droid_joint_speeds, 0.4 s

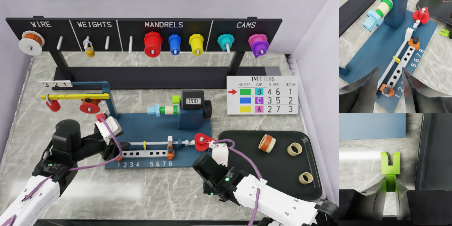R joints 44 76 34 -31 16 44, 178 -165 20, 39 0 -92, -2 -100 0, 16. L joints -16 66 36 5 39 17, 291 119 171, 49 -80 -34, -86 -52 -1, 42. Camera -24 5 951, 46 -3 -89, -2 -100 3

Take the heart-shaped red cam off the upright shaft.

[0.00, 0.00, 0.00, 0.00, 0.00, 0.00, 0.36, 0.00, 0.00, 0.00, 0.00, 0.00, 0.00, 0.51]
